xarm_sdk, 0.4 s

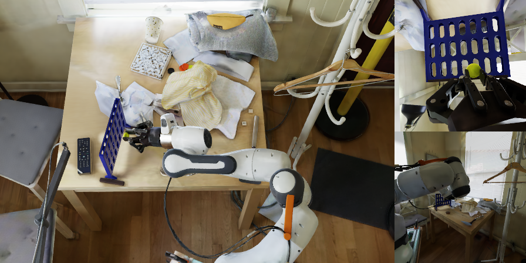R 375 614 228, -13 91 -39, -99 -11 6, 28. Camera -254 72 1835, 42 17 -89, 38 -93 0
arm.set_servo_cartesian([375.4, 613.7, 228.4, 170.8, 66.8, -91.9])
arm.set_gripper_position(273)

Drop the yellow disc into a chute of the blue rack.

arm.set_servo_cartesian([383.1, 654.8, 273.2, 162.1, 86.0, -96.3])
arm.set_gripper_position(0)
